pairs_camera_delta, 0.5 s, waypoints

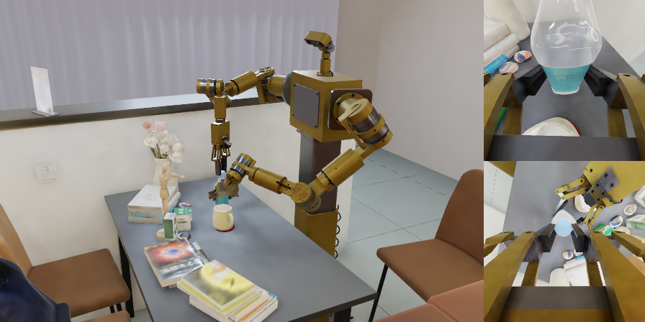R -92 44 1962, 0 94 34, -55 28 -78, 28. L -92 167 2011, -17 29 94, 98 -8 20, 59. Camera 934, 0 -94 -34

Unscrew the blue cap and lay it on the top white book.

R: position x=+1 y=-9 z=-4 rotation rx=-0.2 ry=-2.0 rz=-0.5 grip=-28 | L: position x=-2 y=+3 z=-3 rotation rx=-0.1 ry=-0.2 rz=+0.3 grip=-40
